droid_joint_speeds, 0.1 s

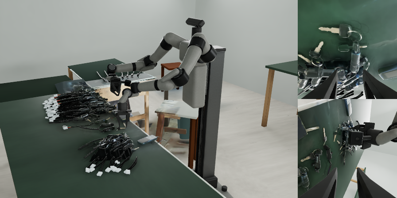R joints -24 36 -10 -79 -92 -86 19, 455 -156 178, 6 91 -41, 1 42 91, 27. L joints -46 24 -66 -86 -50 43 -85, 503 122 74, 9 32 -94, -97 23 -2, 35. Camera 931 1691 829, -33 -88 -34, -94 35 0

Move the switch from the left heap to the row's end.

[0.00, 0.00, 0.00, 0.00, 0.00, 0.00, 0.00, 0.71, -0.08, -0.02, -0.17, 0.20, 0.30, -0.01, 0.34, 0.62]
